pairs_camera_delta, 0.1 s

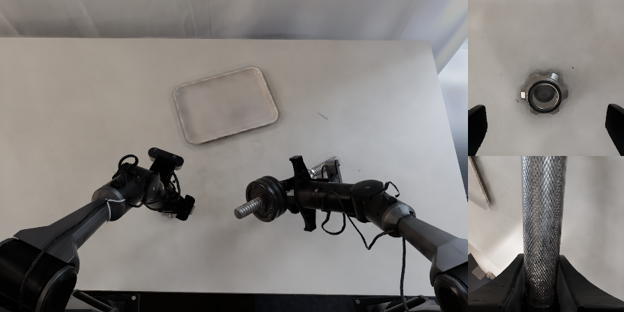R 102 80 862, -66 0 76, 23 95 20, 24. L -159 106 897, 7 28 96, 92 35 -17, 100. Camera 930, -1 -41 -91

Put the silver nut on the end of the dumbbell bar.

R: position x=+0 y=-6 z=-2 rotation rx=-0.5 ry=-0.3 rz=+1.8 grip=-24 | L: position x=+0 y=+2 z=+9 grip=-24
